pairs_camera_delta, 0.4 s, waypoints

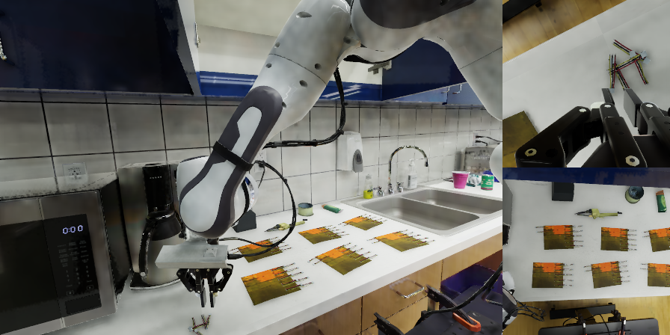R -104 321 491, 6 99 13, -100 5 6, 18. Camera 424, -5 -99 -13

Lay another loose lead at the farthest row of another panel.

position x=+1 y=+19 z=-24 rotation rx=+0.0 ry=+0.1 rz=+0.1 grip=-1
